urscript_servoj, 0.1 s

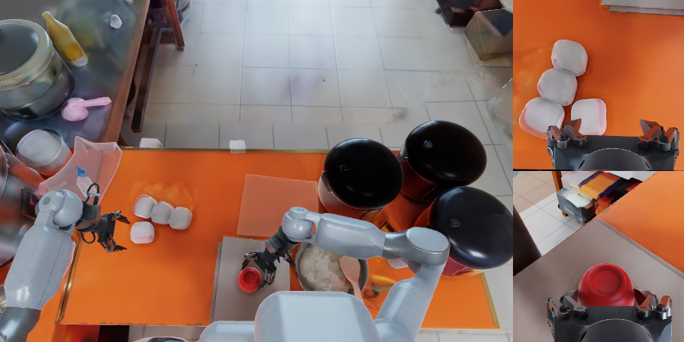R joints 7 51 -65 106 25 -14 -61, 240 59 29, -43 47 -77, 74 68 0, 85. L joints 137 0 -103 -92 -15 2 84, 358 476 141, 2 -30 -96, -100 -5 0, 88. Camera 66 32 1225, 45 1 -89, 1 -100 0
servoj([0.1151, 0.8899, -1.1391, 1.8423, 0.4372, -0.2375, -1.0692]) # right
rq_move(14) # right
servoj([2.3958, -0.0028, -1.8037, -1.6037, -0.2550, 0.0356, 1.4678]) # left
rq_move(4) # left

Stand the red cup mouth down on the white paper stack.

rq_move(0) # right
rq_move(1) # left
